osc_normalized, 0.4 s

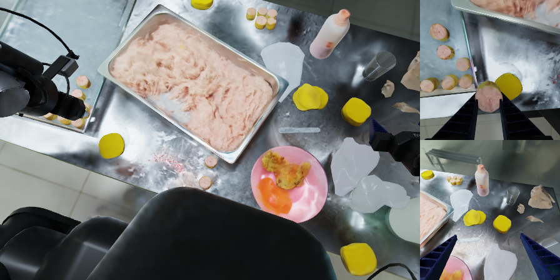R 444 -327 276, 80 20 -57, 24 -97 0, 103. L 289 418 142, 26 -2 -97, -7 -100 1, 32. Camera 133 -2 807, 27 9 -96, 31 -95 0

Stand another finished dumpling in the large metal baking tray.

[0.000, 0.000, 0.000, 0.000, 0.000, 0.000, -1.00, 0.103, 0.260, -0.036, 0.007, -0.002, 0.448, 0.42]
